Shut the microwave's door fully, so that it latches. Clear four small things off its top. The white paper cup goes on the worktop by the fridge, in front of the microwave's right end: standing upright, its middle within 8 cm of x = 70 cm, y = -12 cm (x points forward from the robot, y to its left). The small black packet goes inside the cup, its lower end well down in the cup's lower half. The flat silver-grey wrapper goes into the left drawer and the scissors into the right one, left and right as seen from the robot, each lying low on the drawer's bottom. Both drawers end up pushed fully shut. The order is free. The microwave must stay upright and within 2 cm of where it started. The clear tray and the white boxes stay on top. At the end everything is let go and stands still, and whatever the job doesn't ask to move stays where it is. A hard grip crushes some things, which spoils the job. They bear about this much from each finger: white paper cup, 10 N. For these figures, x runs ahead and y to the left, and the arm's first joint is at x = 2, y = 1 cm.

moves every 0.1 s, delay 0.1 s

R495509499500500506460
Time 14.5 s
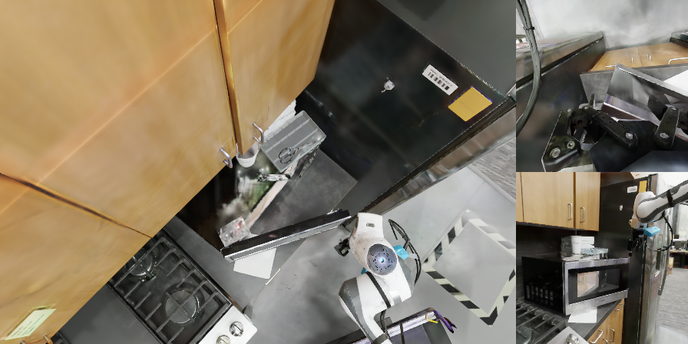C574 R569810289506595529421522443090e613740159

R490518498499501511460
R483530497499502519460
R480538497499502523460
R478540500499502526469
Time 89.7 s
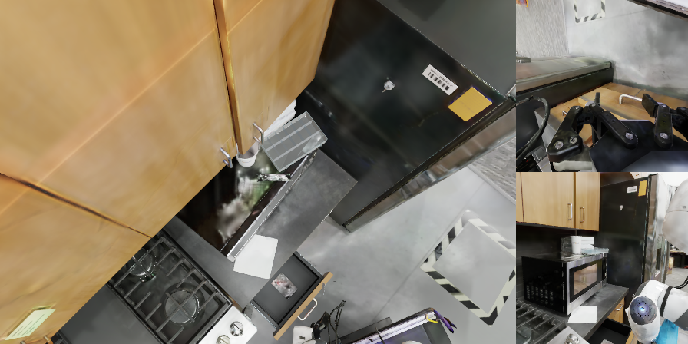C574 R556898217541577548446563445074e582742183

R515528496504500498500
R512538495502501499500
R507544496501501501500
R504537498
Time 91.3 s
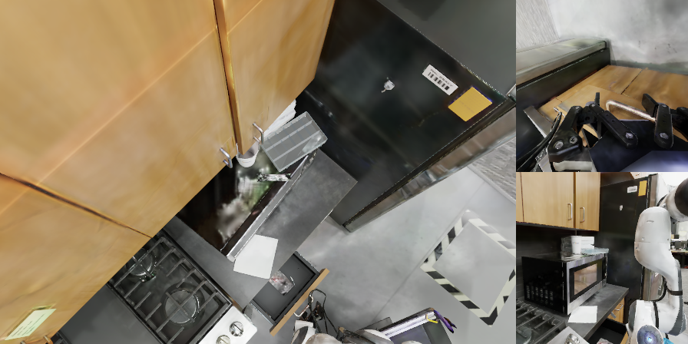C574 R547919229524577559434558452074e559755195

R462501536506499512500
R467500531505499510500
R464500534505499511500e497507515
R462500536505499512500e497508516
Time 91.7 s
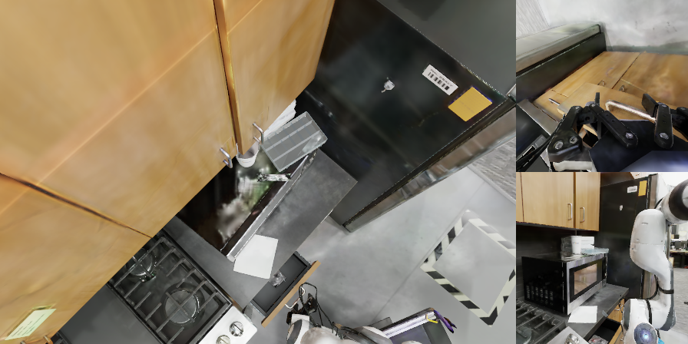C574 R538919237515576563429553454074e557757198

R467500532505499511500
R464499535505499512500
R463499536506499513500
R467498533505500511500
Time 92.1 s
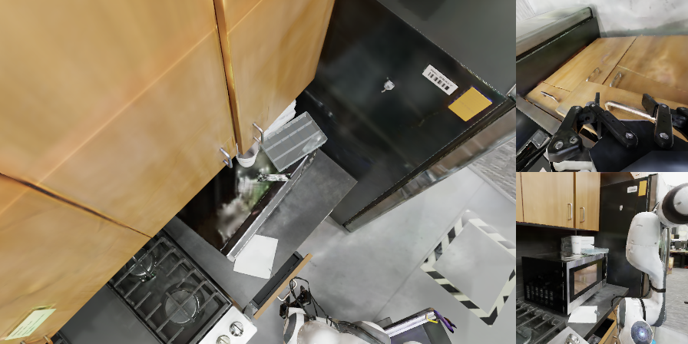C574 R530920245505575566424546454074e556759201

R467497532505500509500
R470497530505500507500
R475496526504500506500
R479496522503500504500
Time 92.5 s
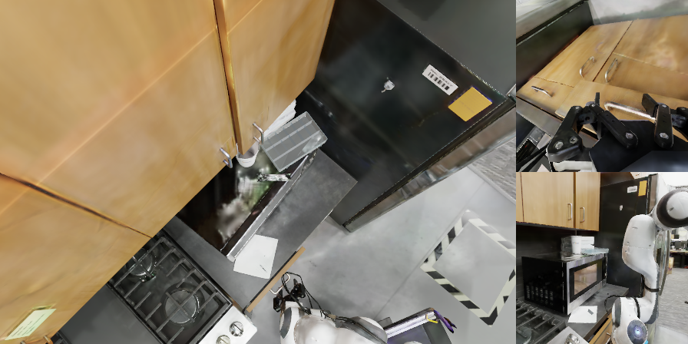C574 R523920251499573569421542455074e555761203

R482495519503500503500
R484495518
R484494517
R485494517
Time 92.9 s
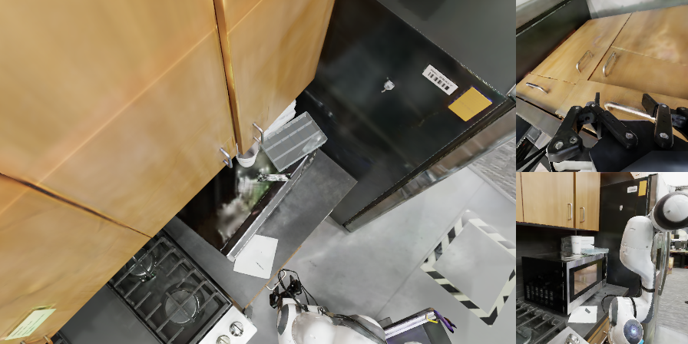C574 R520921254498572569421541455074e554763204

R485494517
R486494516
R486494516
R486493516
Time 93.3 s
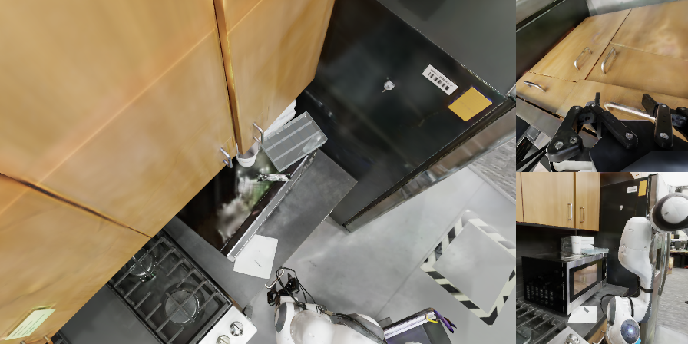C574 R517921256497571570420540456074e553764204

R488493515
R490493513
R491493511
R493493510
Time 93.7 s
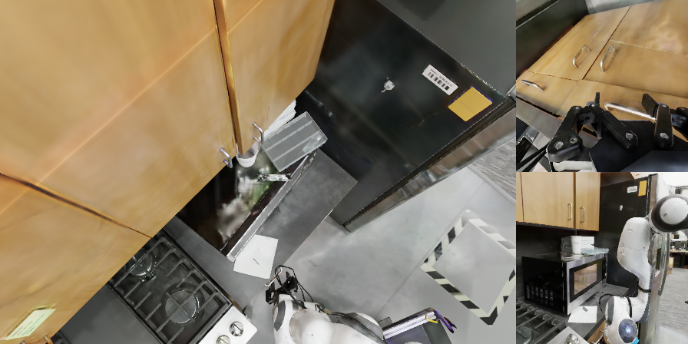C574 R516921257497571570419540456074e553764205

R493493509
R494493508
R496494507
R498495504
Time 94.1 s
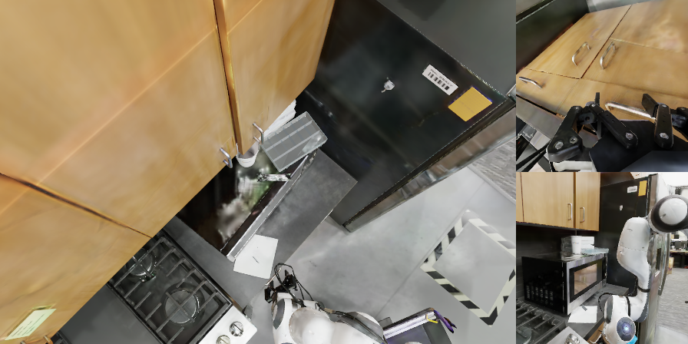C574 R515920259497571570421541455074e553764206

R499495502
R499495502
R499495502
R498495502
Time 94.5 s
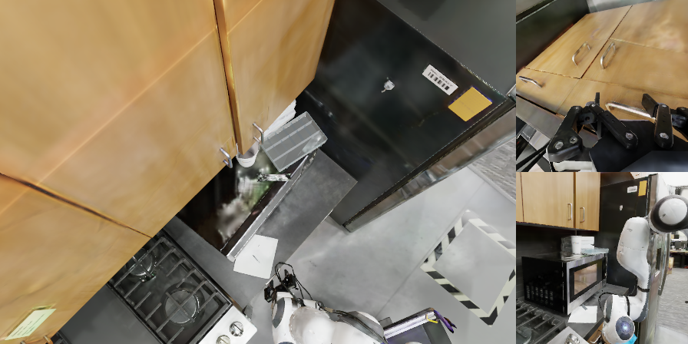C574 R515920259497572570421541455074e553764206

R498495502
R498495502
R498495502
R498495502
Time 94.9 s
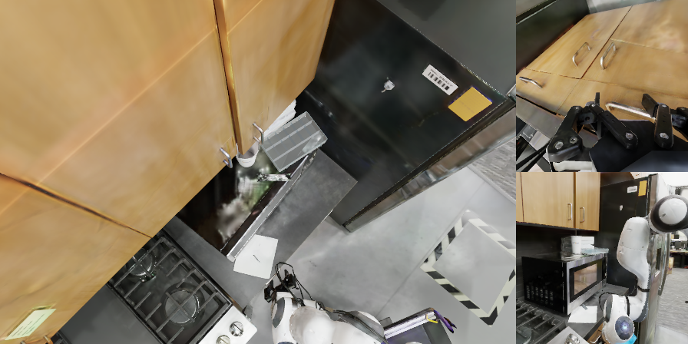C574 R515920259498572570420541455074e554764206

R498495502
R498495502
R508489493501500500516
R518482484501500500516
R524471479500500499513
R526463475
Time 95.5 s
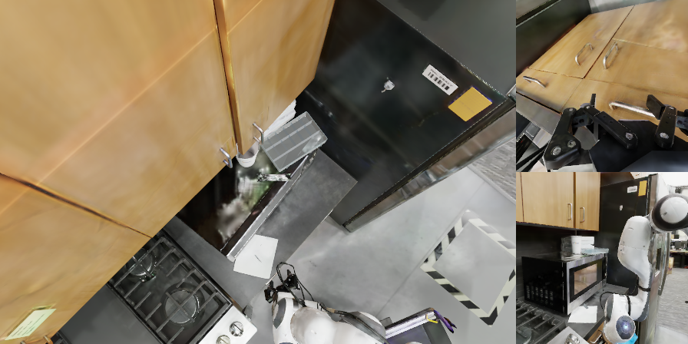C574 R517917258498571570420542456090e557761204

R524453481498500497500
R524448486496500494500
R527444490493501490500
R528442493491501488500
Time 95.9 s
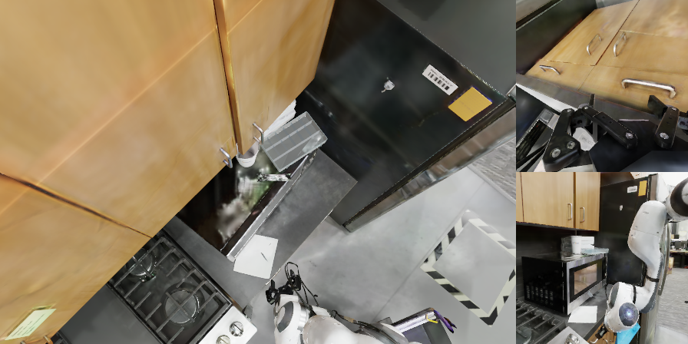C574 R518898260501569572420544459090e569750198

R525440496490500489500
R522440497489499490500
R518441499489499492500
R515443500490498493500
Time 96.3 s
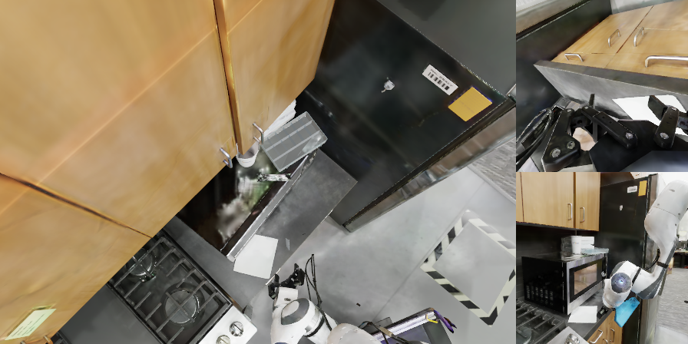C574 R521875265510572569423550460090e586741189

R511445505491498495500
R508447508492498497500
R504448513493498498500
R499449518494498500500
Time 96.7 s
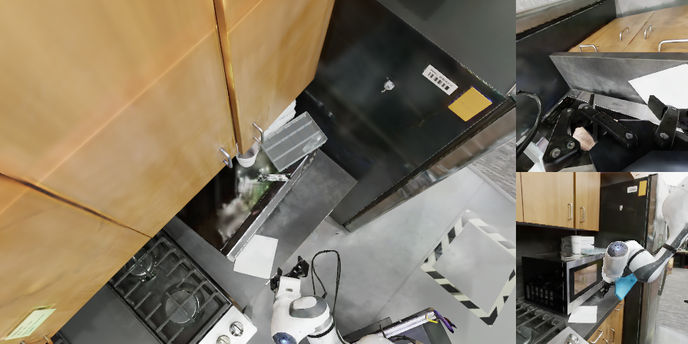C574 R523852270511575565424549457090e601738181

R494450522495499501500
R490452525495499502500
R487454527495499503500
R484455529496498504500
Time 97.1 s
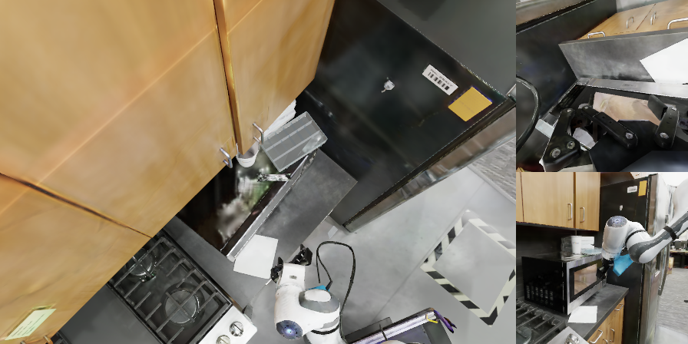C574 R521830279508577563422544456090e610738177

R482456531496498504500
R480456533496498504500
R478458536496498505500
R474460539496498506500
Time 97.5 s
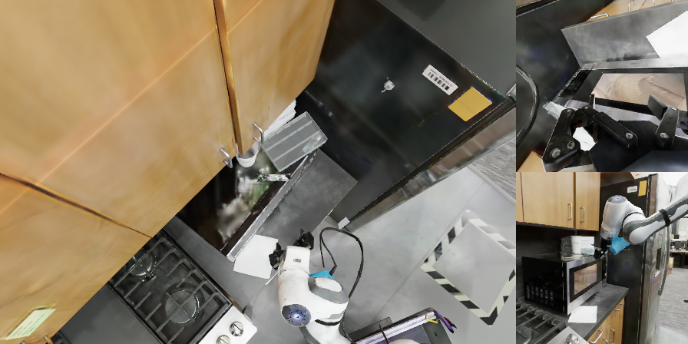C574 R519809289501578563419537455090e612738177

R470467546497497509500e470500522
R465472552498497510500
R462487554499496511500
R460499555500496512500
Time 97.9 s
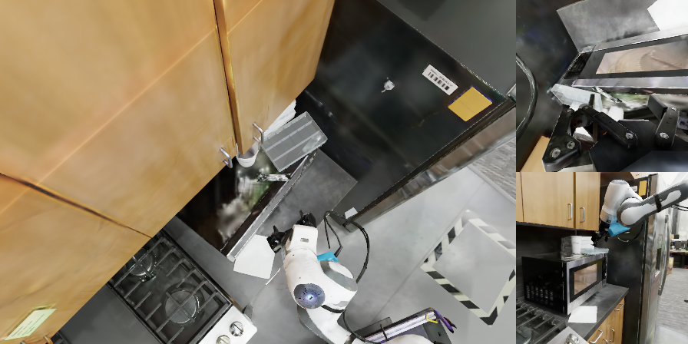C574 R515790301490578562416526453090e610738180

R460509554500495512500
R466517543500496508500
R467520543501496509500
R466521542501496510500
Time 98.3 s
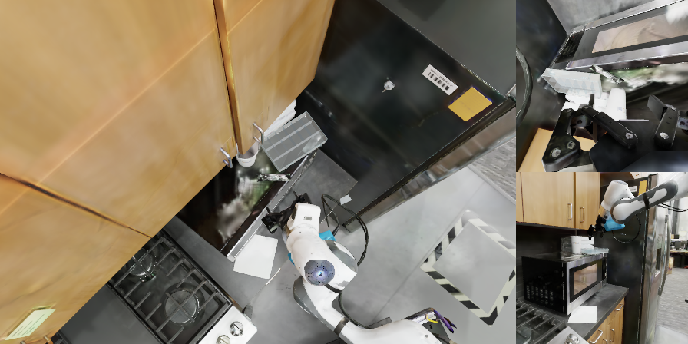C574 R509785313478575563415516451090e604738185

R467522542501496511500
R470523540501496509500
R475525530501497505500
R476526526501498504500
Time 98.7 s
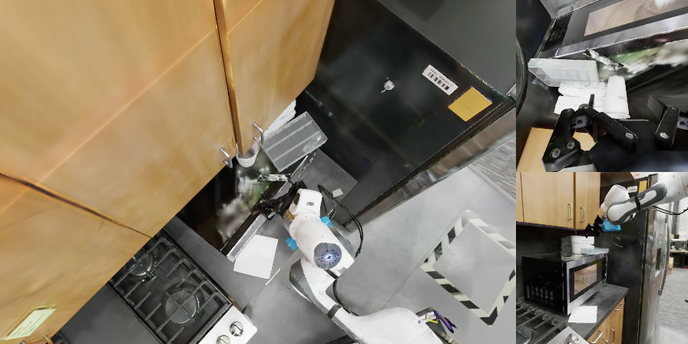C574 R504784322467570563415506448090e599739189

R476526523501498503500
R477526522501498503500
R479526521501498502500
R480527520500498502500
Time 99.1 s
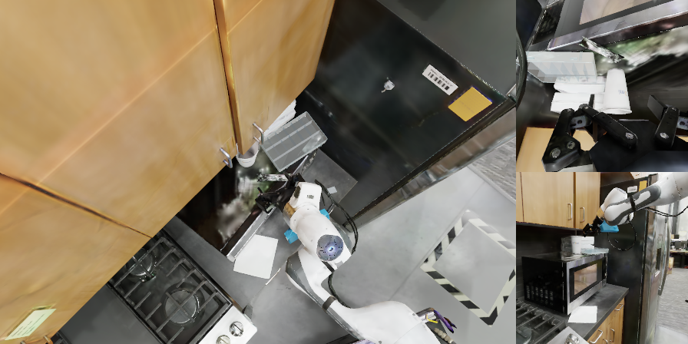C574 R502783326462567563415503447090e596740192

R481527519500499502500
R481527518500499501500
R481528518501499501500
R482528516
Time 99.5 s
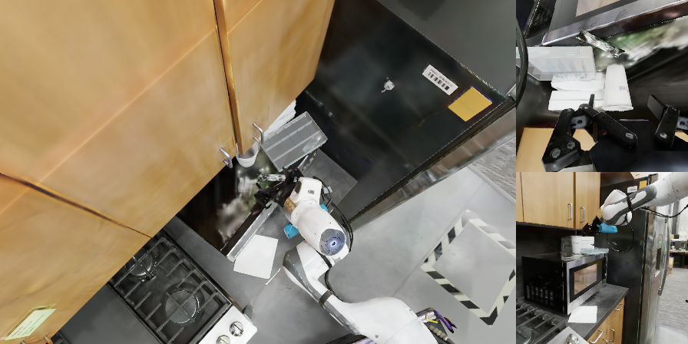C574 R500782329459566563416500446090e594740193

R483529513
R484530510
R485530509
R485530508
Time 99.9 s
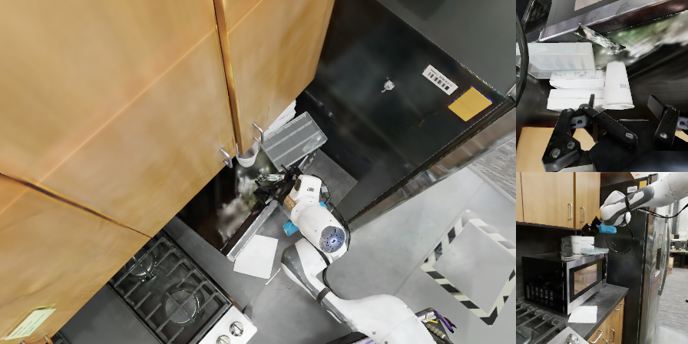C574 R500782331458565564416499446090e593741195

R486529507
R487528507
R489522505
R492513502
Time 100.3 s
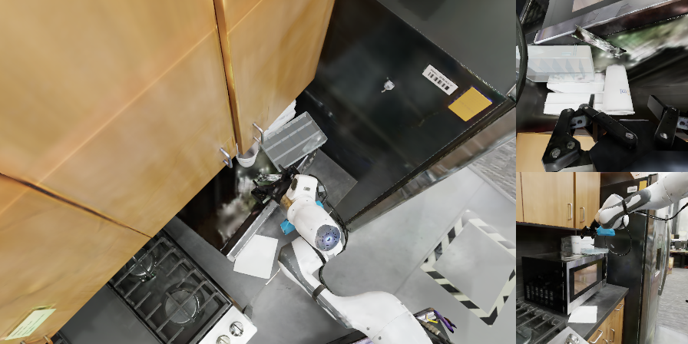C574 R497789333459565564416500445090e590742196

R496504500
R500498498
R503496498
R504497498
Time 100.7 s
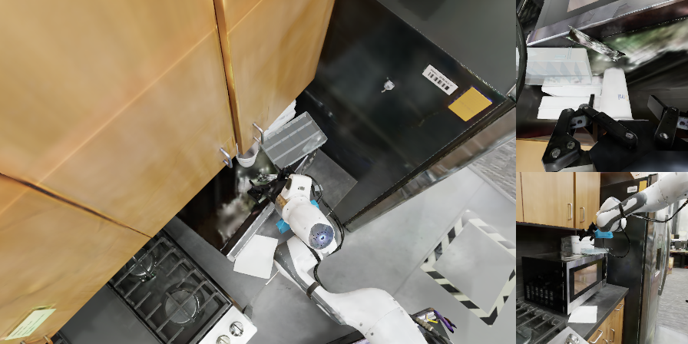C574 R495790333459565564416501445090e588742198

R504499497
R503500496
R502501496
R502501496
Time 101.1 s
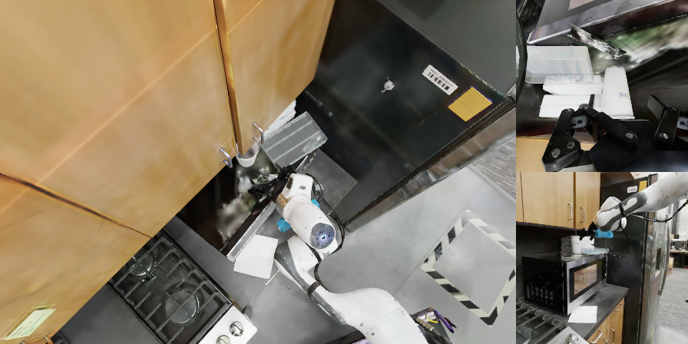C574 R496789334459565564416501445090e588742198

R502502496
R502503496
R502503497
R502502497
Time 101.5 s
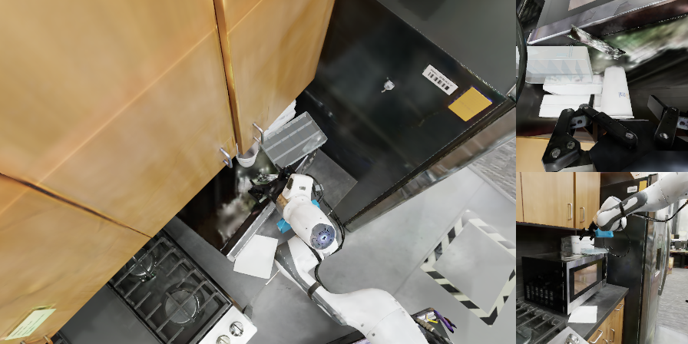C574 R496789333459565564416501445090e589742197

R501501499
hold
hold
hold
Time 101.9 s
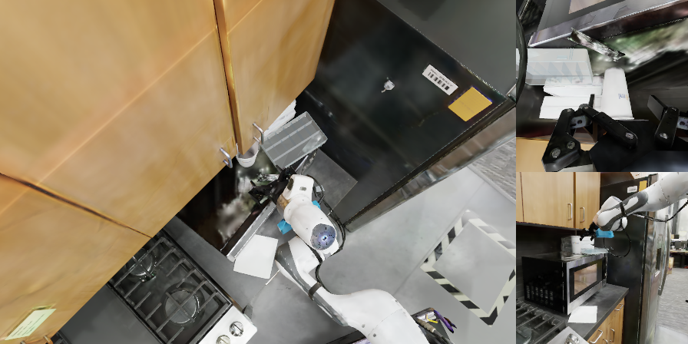C574 R496790332459566563416500445090e589742197

hold
R493505510501498501500
R487511519503496502500
R480515529504495503500
R474517538507494503500
R472514543507496502500
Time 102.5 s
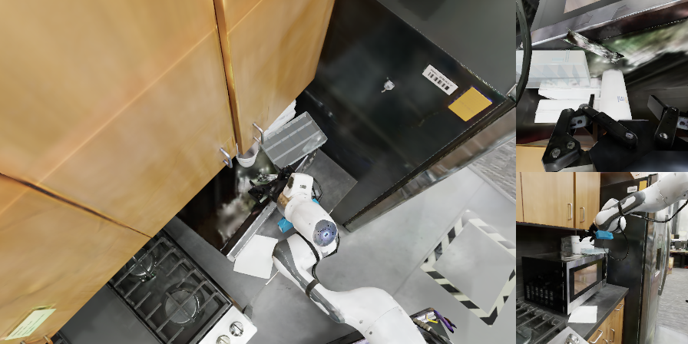C574 R494793335454565561419497442090e586744200

R473511545507497501500
R479505538506498501500
R480501535505499501500
R482499531504499501500
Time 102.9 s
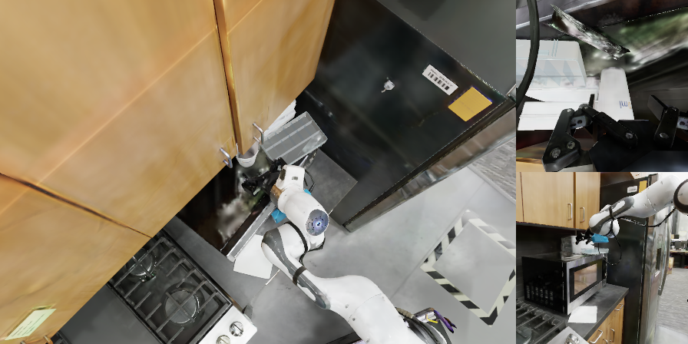C574 R488797342453563562420499440090e580748206

R483498529504499501500
R487499524503499501500
R488501523
R490501521
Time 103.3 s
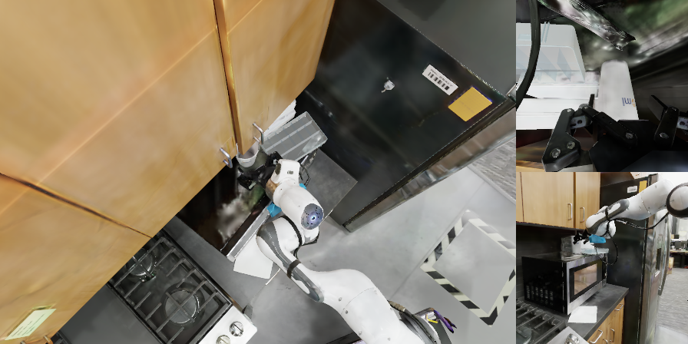C574 R485796347452561563420499440090e577750209

R490501520
R490502519
R490502519
R490502519
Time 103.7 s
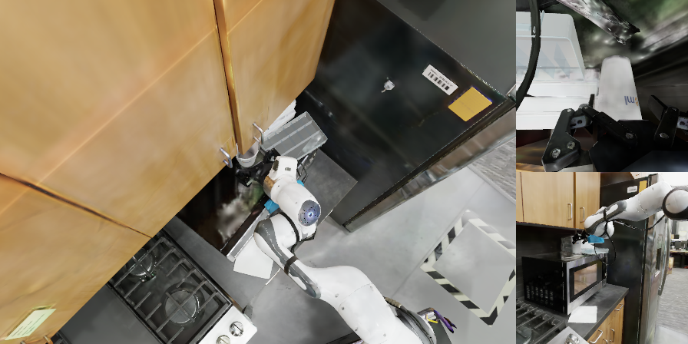C574 R483796349452561563420499440090e575752211

R492502517
R493502514
R495502512
R496502510
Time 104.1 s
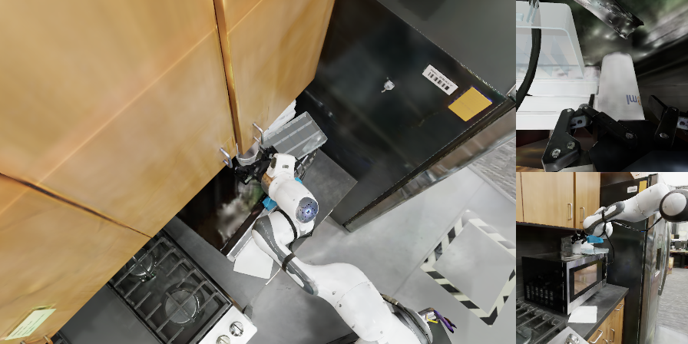C574 R482796351452561563420500440090e574754213

R496502510
R497502510
R497503509
R498502507
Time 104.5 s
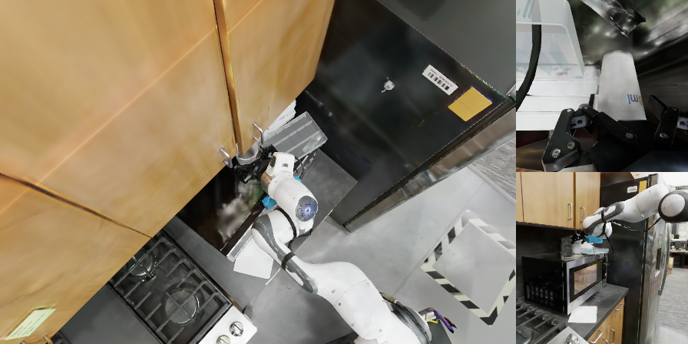C574 R482797352452561563420499440090e573754214

R498501504
hold
R499499499
R500499498
